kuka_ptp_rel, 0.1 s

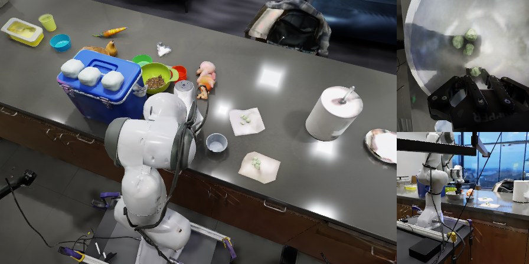R joints -5 6 12 -141 -4 148 92, 484 58 29, 1 -1 -100, 99 13 1, 32. Camera -138 -203 1141, 49 16 -86, 32 -95 0

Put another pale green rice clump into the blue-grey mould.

PTP_REL {A1 -0.02, A2 0.06, A3 -0.02, A4 -0.09, A5 -0.03, A6 0.15, A7 -0.01}
GRIP(32.7)
